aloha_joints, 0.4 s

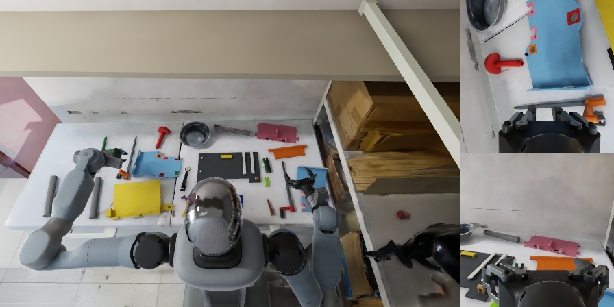R joints -96 62 72 133 39 -35 -23, 419 -347 164, 93 23 -29, 24 -97 -1, 103. L joints 129 -3 -101 -97 7 -7 55, 515 515 130, 59 -4 -81, -78 23 -58, 28. Camera -174 -43 1177, 56 1 -83, 1 -100 -1
[2.255, -0.048, -1.766, -1.699, 0.117, -0.115, 0.952, 0.27, -1.680, 1.090, 1.254, 2.326, 0.688, -0.606, -0.405, 1.00]

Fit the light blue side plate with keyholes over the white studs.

[2.285, 0.015, -1.737, -1.728, 0.344, -0.200, 0.884, 0.25, -1.680, 1.090, 1.254, 2.326, 0.688, -0.606, -0.405, 1.00]
